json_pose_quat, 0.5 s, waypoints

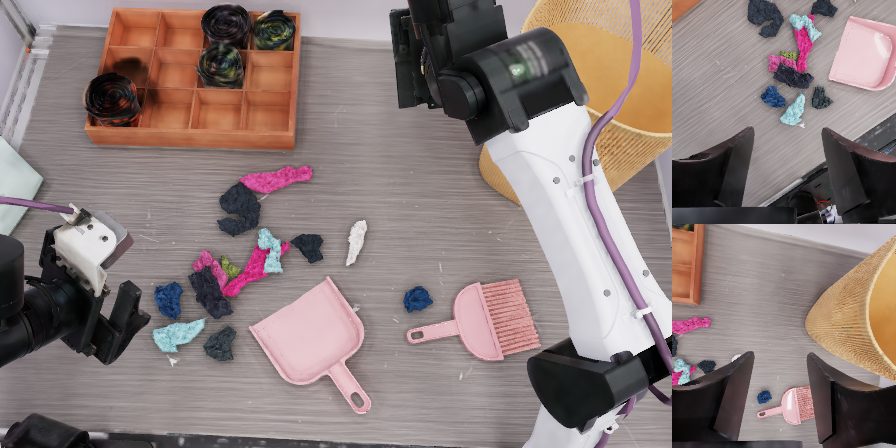R 435 -144 324, 76 -4 -65, 10 -98 17, 56. L 186 219 204, 61 -42 -68, -56 -83 0, 70. Camera 4 -33 863, 40 1 -92, 5 -100 2
{"right": {"position": [0.435, -0.144, 0.324], "rotation": [0.060, 0.905, 0.080, 0.413], "gripper": 0.056}, "left": {"position": [0.186, 0.219, 0.204], "rotation": [0.120, 0.875, -0.269, 0.384], "gripper": 0.070}}

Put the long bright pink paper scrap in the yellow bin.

{"right": {"position": [0.460, -0.048, 0.221], "rotation": [-0.130, 0.827, 0.433, 0.335], "gripper": 0.055}, "left": {"position": [0.186, 0.218, 0.203], "rotation": [0.119, 0.874, -0.270, 0.386]}}
